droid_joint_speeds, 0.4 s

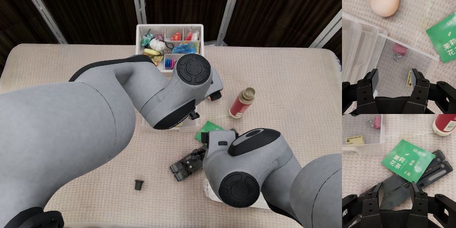R joints -5 -15 7 -170 -117 180 76, 302 -170 97, 42 -2 -91, -4 -100 0, 40. L joints -35 15 -3 -130 17 153 -27, 460 -102 118, 21 -1 -98, -92 -33 -19, 50. Camera 140 -47 839, 37 -1 -93, -5 -100 -1

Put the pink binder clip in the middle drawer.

[0.00, 0.00, 0.00, 0.00, 0.00, 0.00, 0.00, 0.53, 0.04, 0.15, -0.05, 0.05, 0.21, 0.12, 0.50, 0.41]
